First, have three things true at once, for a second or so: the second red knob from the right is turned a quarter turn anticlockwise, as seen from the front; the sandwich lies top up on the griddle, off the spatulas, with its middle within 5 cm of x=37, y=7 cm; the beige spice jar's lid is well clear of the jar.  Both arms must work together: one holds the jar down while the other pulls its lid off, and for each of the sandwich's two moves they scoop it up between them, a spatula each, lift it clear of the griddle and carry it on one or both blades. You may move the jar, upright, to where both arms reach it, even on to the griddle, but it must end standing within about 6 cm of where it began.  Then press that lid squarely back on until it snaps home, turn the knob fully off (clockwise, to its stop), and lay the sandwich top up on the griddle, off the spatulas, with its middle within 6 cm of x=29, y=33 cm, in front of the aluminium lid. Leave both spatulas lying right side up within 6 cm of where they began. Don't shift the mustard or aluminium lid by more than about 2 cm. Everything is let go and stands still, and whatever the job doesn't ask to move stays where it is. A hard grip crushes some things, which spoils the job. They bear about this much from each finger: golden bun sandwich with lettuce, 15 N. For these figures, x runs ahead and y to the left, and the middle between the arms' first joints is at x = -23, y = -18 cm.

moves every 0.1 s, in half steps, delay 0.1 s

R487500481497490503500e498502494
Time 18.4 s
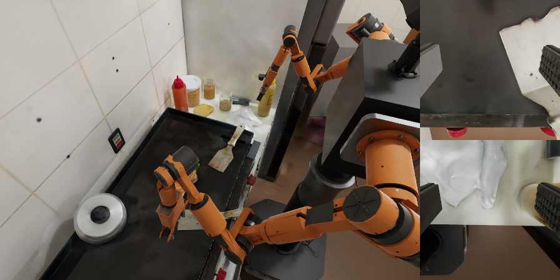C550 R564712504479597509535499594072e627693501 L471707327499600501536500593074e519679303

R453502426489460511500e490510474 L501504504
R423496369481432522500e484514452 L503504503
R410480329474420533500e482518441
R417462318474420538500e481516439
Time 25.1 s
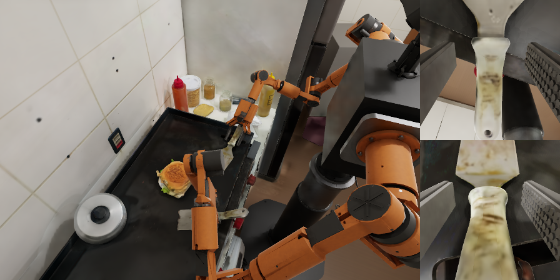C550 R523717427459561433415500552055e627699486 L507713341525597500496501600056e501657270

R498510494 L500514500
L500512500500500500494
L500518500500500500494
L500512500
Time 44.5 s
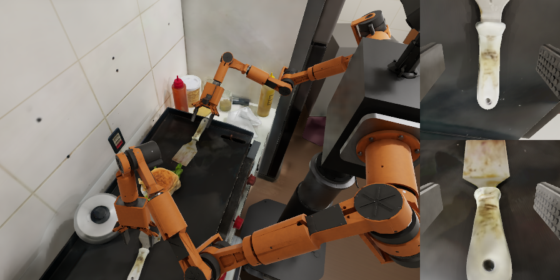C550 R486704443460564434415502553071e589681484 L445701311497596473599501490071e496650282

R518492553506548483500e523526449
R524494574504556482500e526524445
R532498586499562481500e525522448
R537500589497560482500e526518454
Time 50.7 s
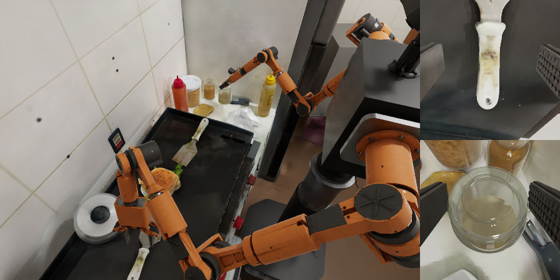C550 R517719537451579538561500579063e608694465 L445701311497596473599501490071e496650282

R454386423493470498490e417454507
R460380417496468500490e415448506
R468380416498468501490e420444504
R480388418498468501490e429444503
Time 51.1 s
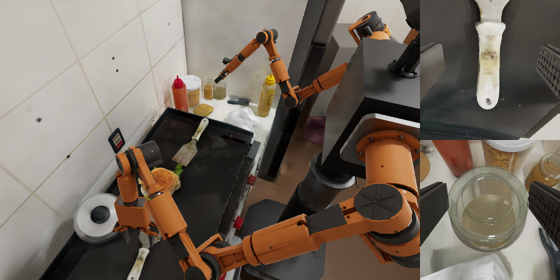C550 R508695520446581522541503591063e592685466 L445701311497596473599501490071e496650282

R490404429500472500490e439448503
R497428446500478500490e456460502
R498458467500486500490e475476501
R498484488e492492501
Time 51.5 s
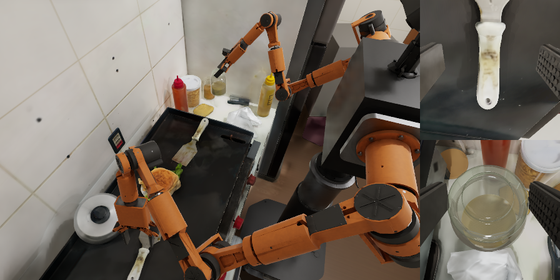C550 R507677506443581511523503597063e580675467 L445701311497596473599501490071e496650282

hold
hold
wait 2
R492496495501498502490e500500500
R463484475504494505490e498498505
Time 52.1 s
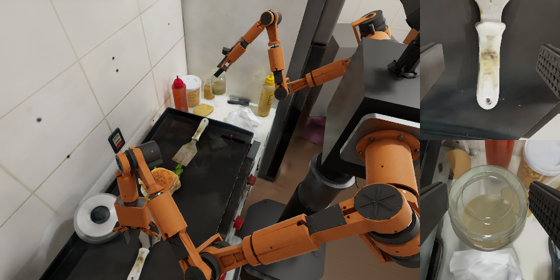C550 R506676505442581510521503598063e579674467 L445701311497596473599501490071e496650282

R431472451510488509490e495496510
R406470426511480511490e493494515
R396476398511476511490e491492522
R397490378508474510490e491492527
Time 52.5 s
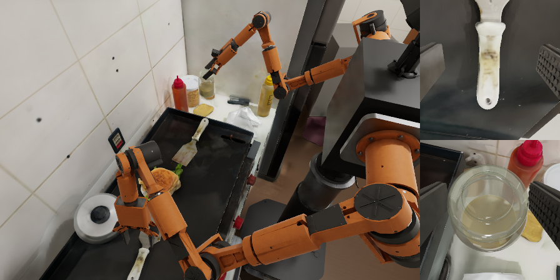C550 R486670488435576507507497600063e578673470 L445701311497596473599501490071e496650282

R407512370505474507490e491492527
R423536373501478502490e492492529
R441556383499482498490e492490531
R460566404498486494490e494490530
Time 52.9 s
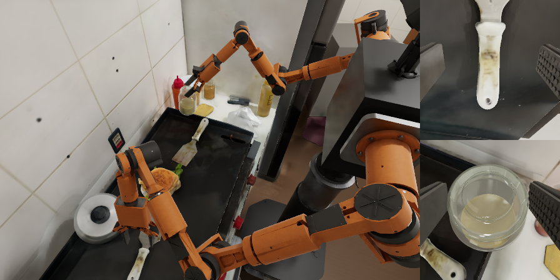C550 R470675464433574497492496600063e576672475 L445701311497596473599501490071e496650282

R474566431495492493490e495490526
R483554455496496495490e496492518
R492532478499498496490e497494510
R497510493e497496503
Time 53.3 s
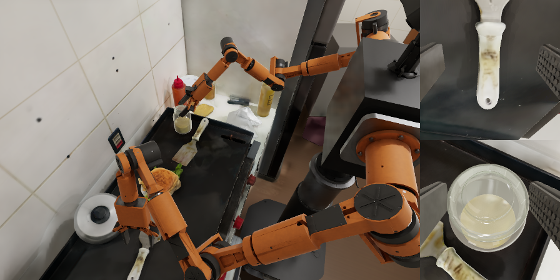C550 R465689449437577492487499599063e575670480 L445701311497596473599501490071e496650282

hold
hold
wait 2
L499508532510500503500e504508505
L503526621532504511500e513530519
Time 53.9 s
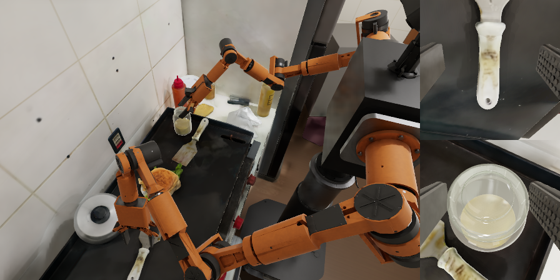C550 R465689449437577492487499599063e575670480 L444701313496597475600502491071e497652283

L516530720558506519500e525554533
L544508778578504515500e538566544
L568470780584502507500e542568544
L575446728573500501500e539556537
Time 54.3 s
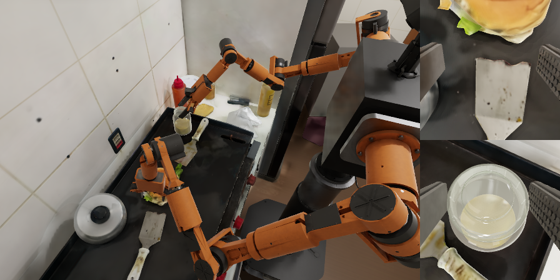C550 R465689449437577492487499599063e575670481 L450703360484596521598518493071e501660289

L554452638546500498500e526536522
L523480549517500500500e510514509
L505498507
hold
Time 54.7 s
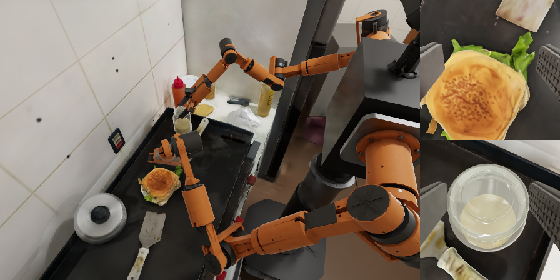C550 R465689449437577492487499599063e575670481 L459695386485586548598518498071e506667294

hold
hold
L500502506e501502502
L502506523506500500500e508508504
L506512545516498498500e517520504
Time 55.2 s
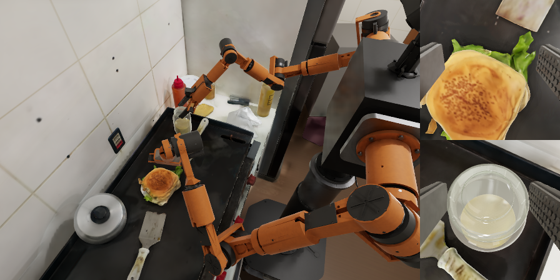C550 R465689449437577492487499599063e575670481 L459696388484585549598519499071e507669294

L511516564523498498500e526530505
L516516577525498499500e531534510
L518516587531496497500e538540509
L519512591535494496500e544544509
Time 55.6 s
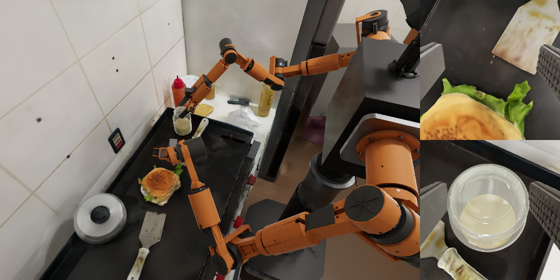C550 R465689449437577492487499599063e575670481 L461698402484576563598518504071e512674295

L521508590537494497500e549546511
L521502586538492499500e555546509
L523496579537490497500e557544509
L522492571539490496500e557542511
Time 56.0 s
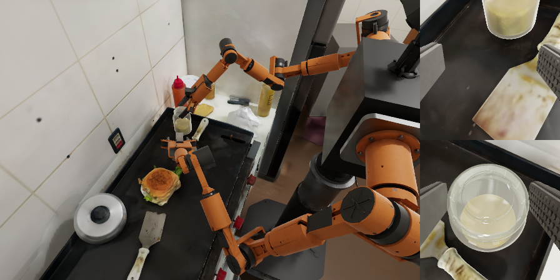C550 R465689449437577492487499599063e575670481 L465699422481555581598514514071e523684297

L520488559537488497500e559538508
L518486547533488496500e556534507
L515484535531490497500e552528508
L512484526527490498500e546524504
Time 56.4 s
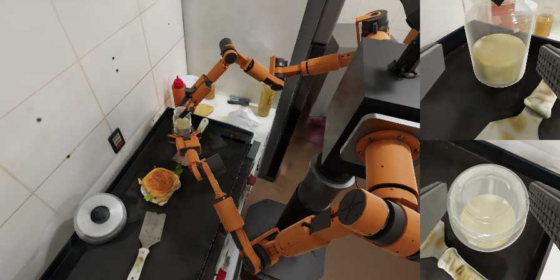C550 R465689449437577492487499599063e575670481 L469696434475532591597506525071e535692299

L508486516521490499500e537518503
L508490510516494498500e529514502
L504496505508496499500e518508502
Le506502500
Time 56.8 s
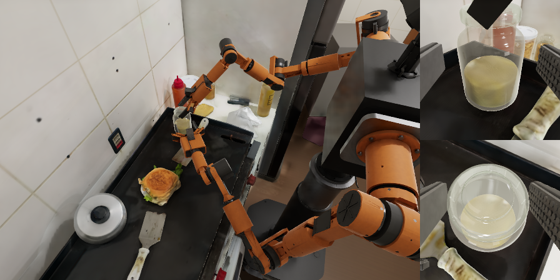C550 R465689449437577492487499599063e575670481 L470693437469519593595501531071e542695300

hold
hold
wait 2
R500508500
R500514500
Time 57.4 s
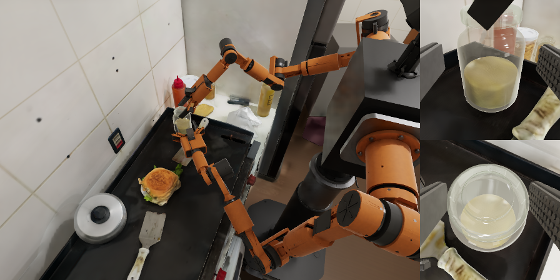C550 R465689449437577492487499599063e575670480 L470693438469519593595501532071e543696300

R501518502
R500518500
R500516500e508514480 L497502510
R500516500e509514478 L495504521
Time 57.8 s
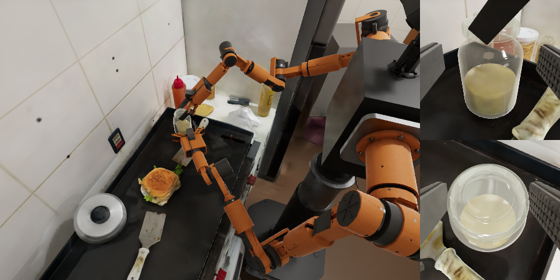C550 R465693450437577492487499599063e577672480 L470694438469519593595500532071e542695301

R501518497 L495504526
R502516499 L493504526
R500510500 L492504524
R500504500 L492504524
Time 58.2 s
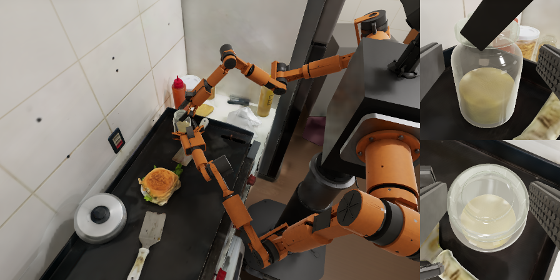C550 R464695450436576492487500599063e578674478 L469696443469519593595500532071e542695304

L493504526
Re503504484 L493502526
Re502504482 L492502524
L490504525e480486514
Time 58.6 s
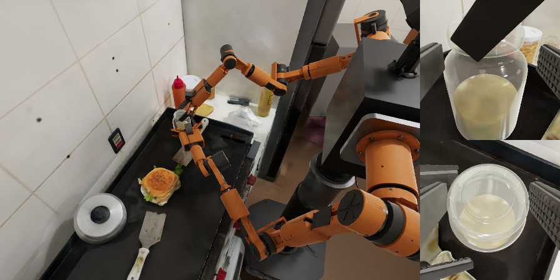C550 R464695450436576492487500599063e578674477 L467697449469519593595500532071e539692309

L492504524e480486514
L492504524
L494508519
L498514511
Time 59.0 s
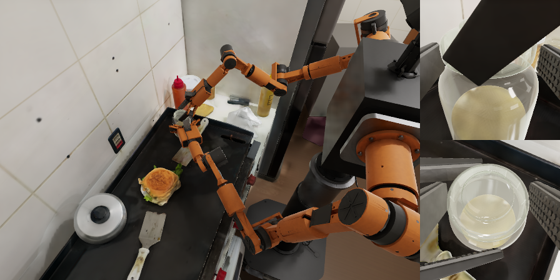C550 R464695450436576492487500599063e578674476 L465697453468518593595501532071e536690312

L500516504
Re501502487 L500516500
Re501502487 L500510500
L503504501
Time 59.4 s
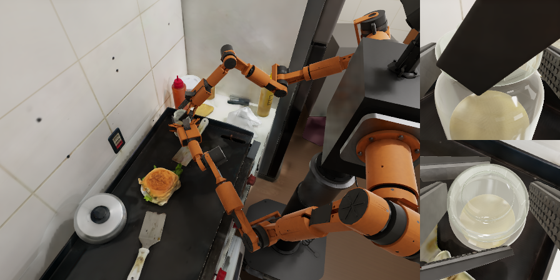C550 R464695450436576492488500599063e579675475 L465697455468516593595502532072e535689313

R500492500 L502506499
R500484500 L502506499
R500482500 L502504499
R500482500 L500504500
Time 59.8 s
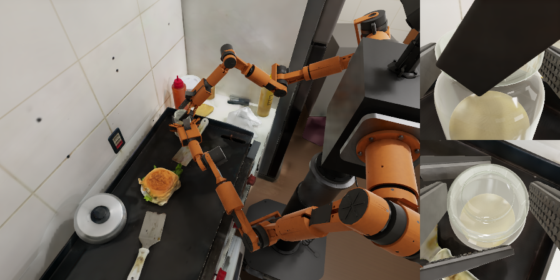C550 R465695450437577492487499599063e578674475 L465698455468516593595502532073e535689313

R499478498 L500504500
R497472499 L502506499e491496493
R498476501 L502504499e491496493
R498474501 L499504498
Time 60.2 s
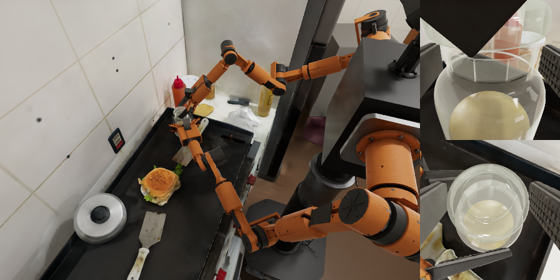C550 R464689450436577492487499599063e576672475 L465698455468516593595501532073e534689313

R500472500e489490483 L501492497
R500472500e489490483 L502482495
R500474500 L503480490
R499474503 L504478488
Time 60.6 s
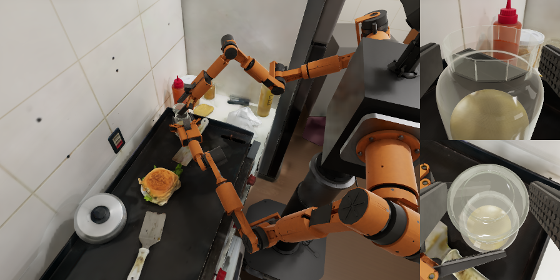C550 R464683449436577492487500599063e574669473 L466696454469518593595501531073e535690312

R500472500 L507482485
R500472500 L508486480
R498472501 L508486480
R498472501 L508486480
